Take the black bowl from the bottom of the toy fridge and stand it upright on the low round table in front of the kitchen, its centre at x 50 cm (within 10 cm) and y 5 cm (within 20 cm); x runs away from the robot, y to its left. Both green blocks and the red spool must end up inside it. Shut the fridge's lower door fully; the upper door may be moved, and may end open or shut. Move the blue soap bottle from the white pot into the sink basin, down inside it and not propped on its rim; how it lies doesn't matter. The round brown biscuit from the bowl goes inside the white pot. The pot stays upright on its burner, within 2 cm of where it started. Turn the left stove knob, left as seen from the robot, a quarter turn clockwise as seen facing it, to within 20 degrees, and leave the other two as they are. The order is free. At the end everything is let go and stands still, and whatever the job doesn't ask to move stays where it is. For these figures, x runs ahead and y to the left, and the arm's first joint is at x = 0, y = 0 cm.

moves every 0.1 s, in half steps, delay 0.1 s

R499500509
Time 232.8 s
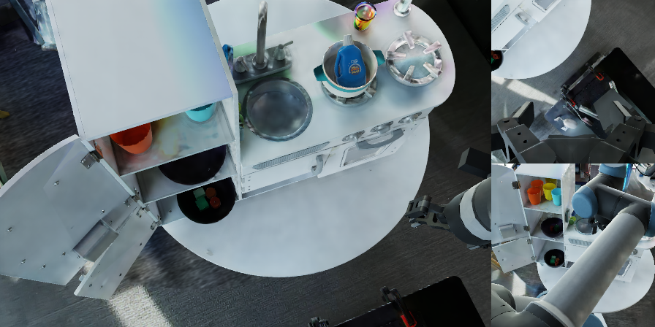C573 R579708278500600500593500463085

R499504530504496500500
R496510562507492502500
R492516595511486502500
R487524623514484503500
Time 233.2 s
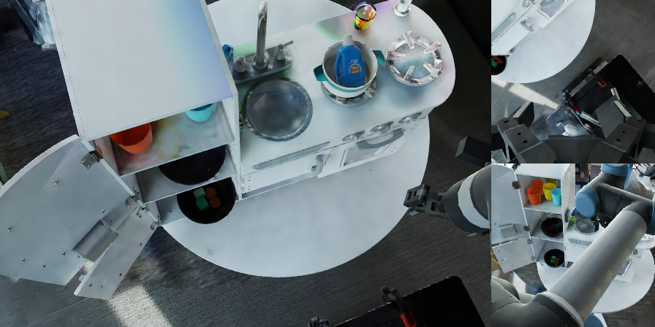C573 R579709288499600504594502467085

R483532646518480502500
R480544660520478503500
R474554671522474502500
R471566676524474501500
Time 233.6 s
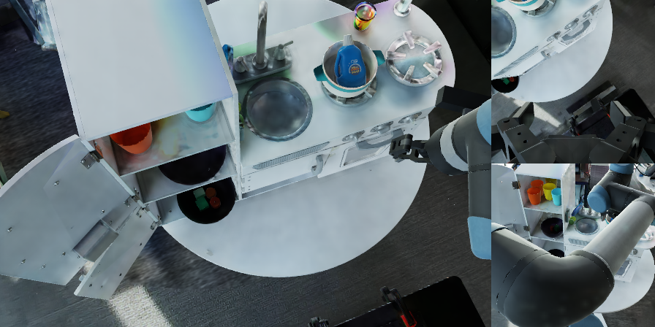C573 R576716317496598517598507480085

R467576676524472501500
R464586668524474501500
R460592657523472500500
R460596640523474500500
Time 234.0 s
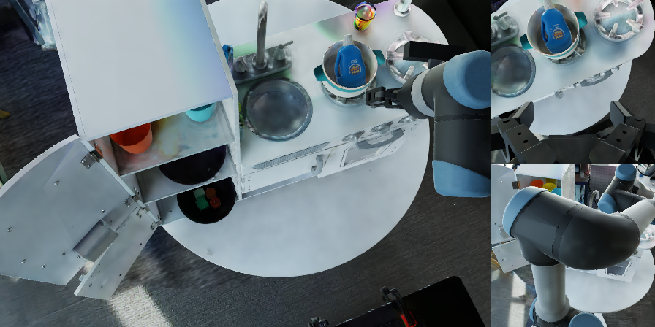C573 R569730349492594532600509499085

R460596623523476498500
R462594602521478498500
R464586585518480497500
R471574565515484499500
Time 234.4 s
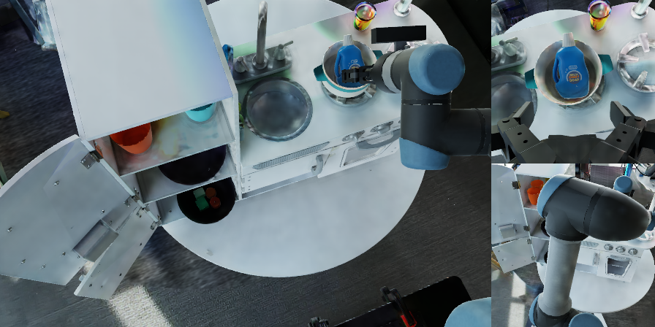C573 R563747370487589544599507514085

R477556545510488498500
R486538525506492500500
R493518509
R498508501
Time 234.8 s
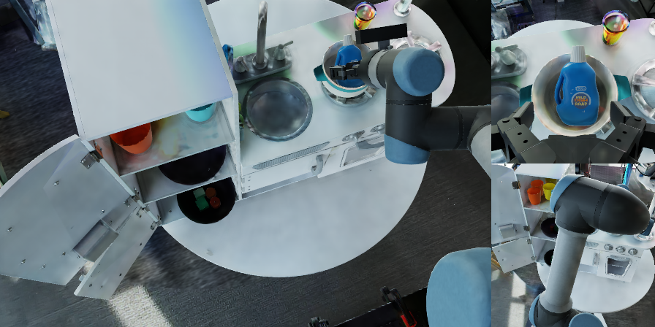C573 R560754376485587548598506520085

R499506496
R499506498
R499506498
R499504498
hold
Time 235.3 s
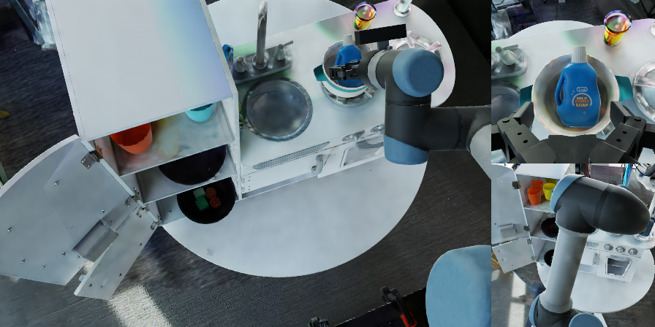C573 R560754376485587548598506520085

hold
R499506509500502500495
R498510518500504500495
R499514526500504500491
R498512529500504500495
R498512529500504500492
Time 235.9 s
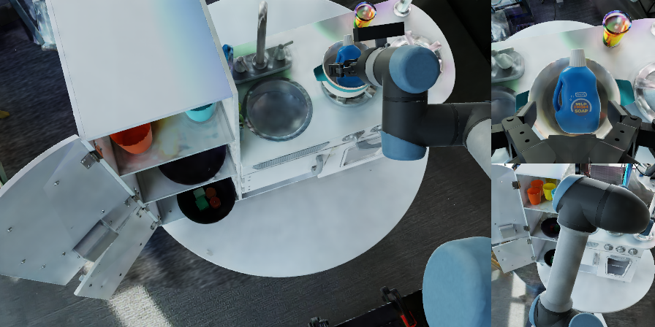C573 R560757380486587548598506518075

R497514527
R499516524500502500495
R497518525
R496518523
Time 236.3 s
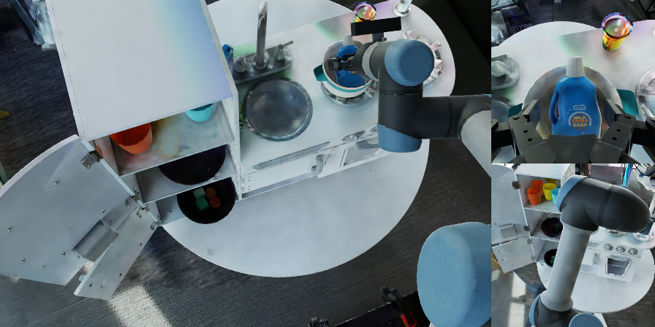C573 R559760384487587547598506517070

R495520521
R498518516
R497514514
R497508510
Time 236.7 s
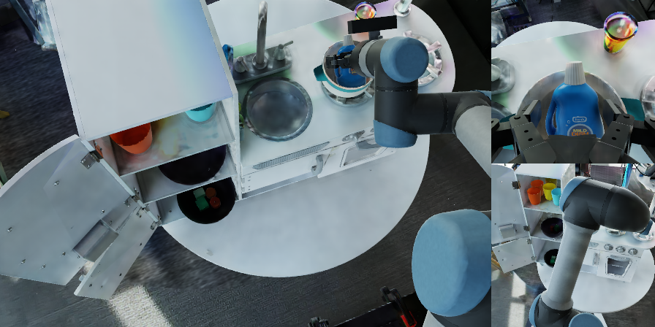C573 R559764387487587547598506517070

R497506510
R498504507
R500504506
R500500504
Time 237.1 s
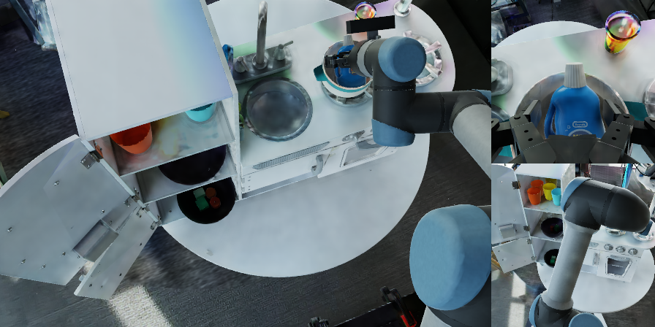C573 R558765387487587547598506517070

R500500504
R500500504
R500500504
R500498504502502499460
R499498503502502499460
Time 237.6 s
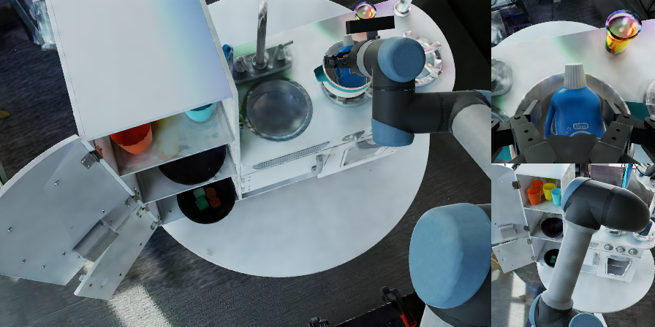C573 R558765388487587548598506517067

R501500502500502500463
R500500500500500500472
R500500500500500500472
R500500500500500500472
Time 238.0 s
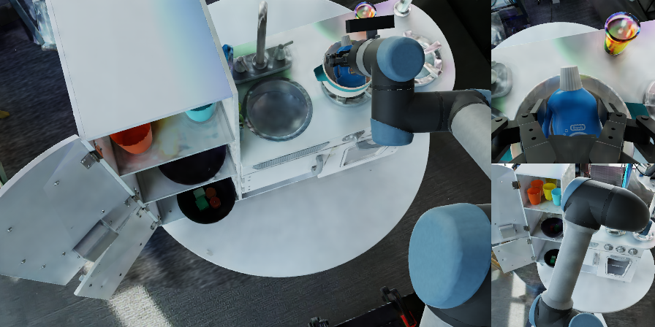C573 R558765388487587548599506516059

hold
hold
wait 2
R501490502
R499480503
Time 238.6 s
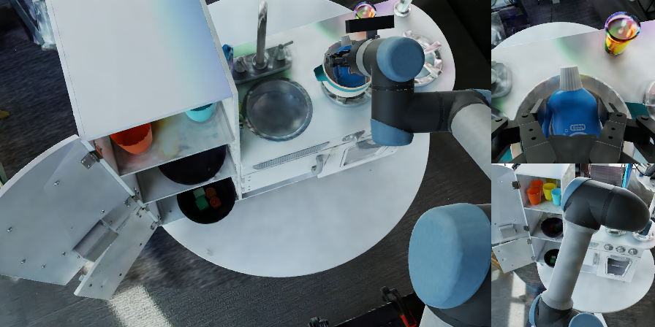C573 R558765388487587548599506516059

R499470503
R500466504
R500462504
R500462504
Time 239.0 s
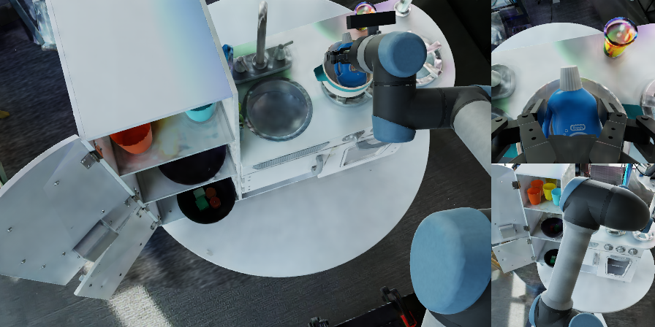C573 R558761388487587547599506516059

R499460503
R499460503
R499458503
R499460503
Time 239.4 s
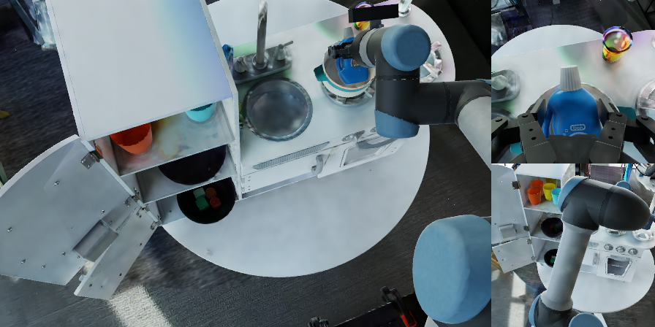C573 R558756389487587547599506516059

R501460502
R501460502
R499458503
R499458503
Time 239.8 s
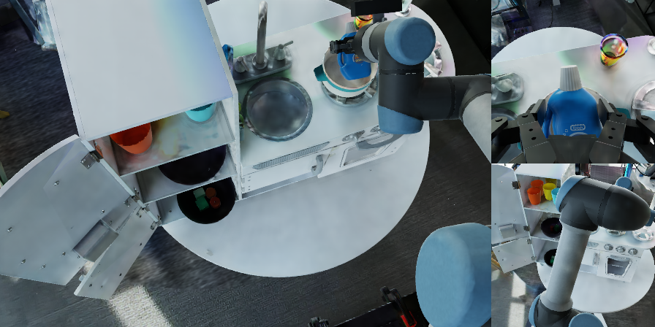C573 R558750389487587547599506516059

R499458503
R501460502
R501470502
R500480500
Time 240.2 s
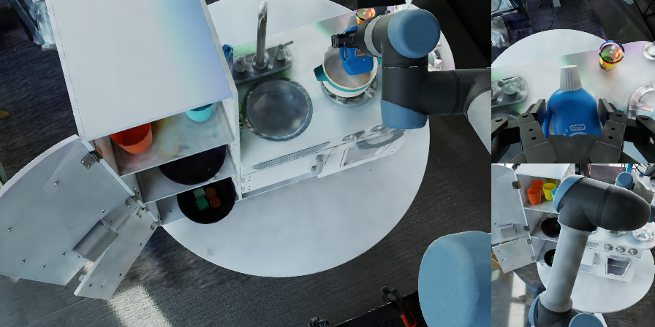C573 R558745389487587547599506516059

R501488502
R501488502
R498490501
R500492500
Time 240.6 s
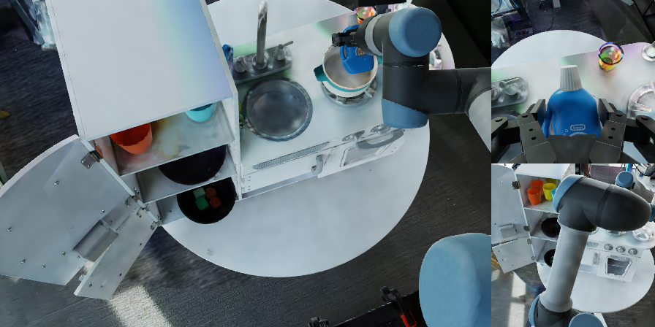C573 R558745389487587548599506516059

R500494500
R501496502
hold
hold
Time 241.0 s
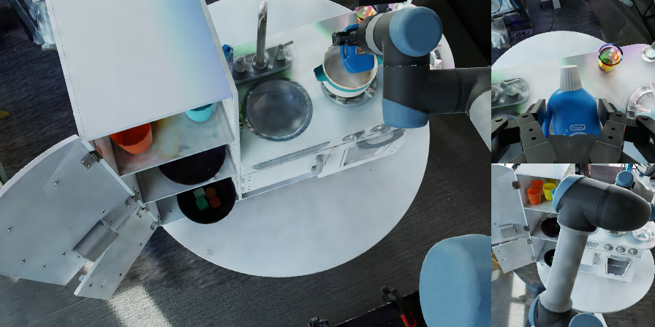C573 R558744389487587548599506516059

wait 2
R475504490496498500490
R412516466485490495490
R340530429474482489490
R298540398466476483490
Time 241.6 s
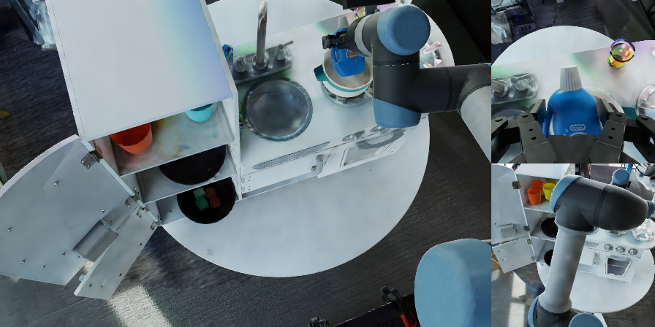C573 R544746383487591540598504521059

R312536390468476483490
R371526415477482485490
R440514457491492493490
R485510489
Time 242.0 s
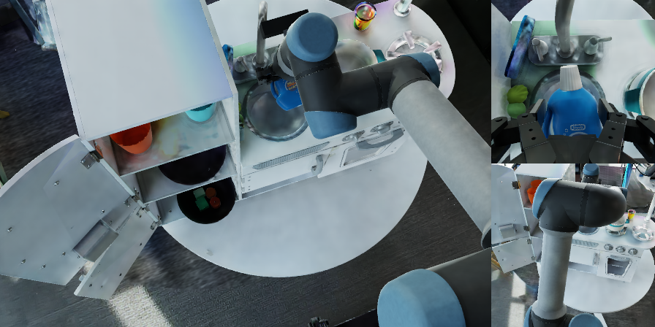C573 R518750367492596525595500532059

R500508500
R500506500
R500506500
R500506500
R500506500
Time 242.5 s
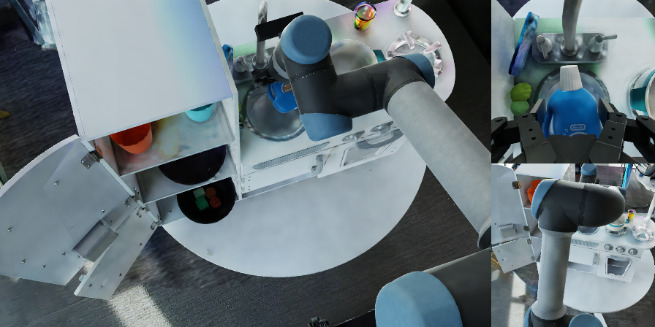C573 R518750368492596525595500532059

R500504500
hold
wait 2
R500512500
R500524500497500499490
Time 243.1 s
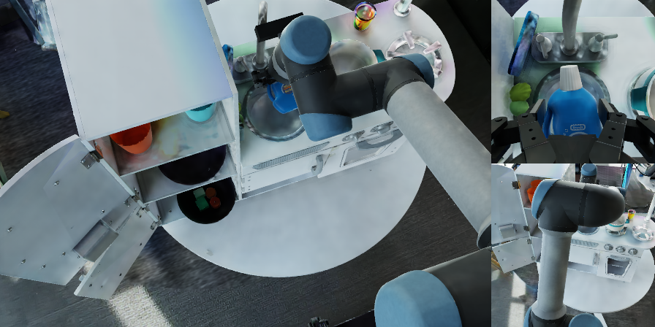C573 R518751368492596525595500532059

R500534500
R500534500496500500490
R500532500
R500532500497500499490
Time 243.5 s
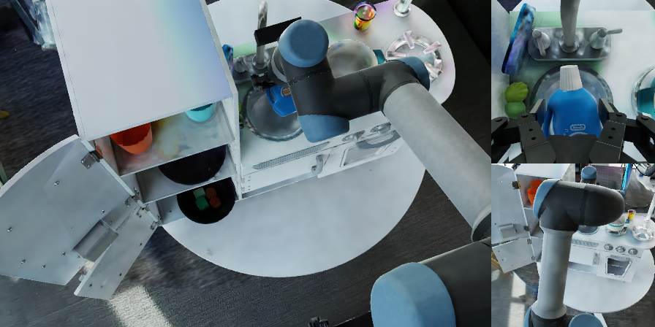C573 R518757368492597523595500532059

R502534499
R502534499497500499490
R500534500496500500490
R500534500
